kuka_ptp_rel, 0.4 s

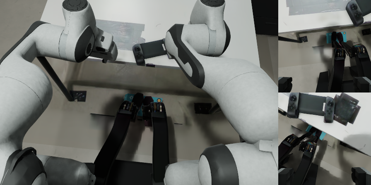R joints 5 -15 -2 -134 -1 120 25, 464 -233 242, 2 0 -100, 39 -92 1, 78. L joints -6 -18 -7 -137 -2 119 45, 433 151 240, 1 0 -100, -19 -98 -1, 78. Camera -32 -31 981, 40 0 -92, 2 -100 1

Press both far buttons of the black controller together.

R: PTP_REL {A1 0.60, A2 7.79, A3 -0.55, A4 5.10, A5 0.43, A6 2.63, A7 -6.66}
L: PTP_REL {A1 -0.83, A2 7.95, A3 -1.55, A4 4.92, A5 0.99, A6 2.89, A7 0.21}
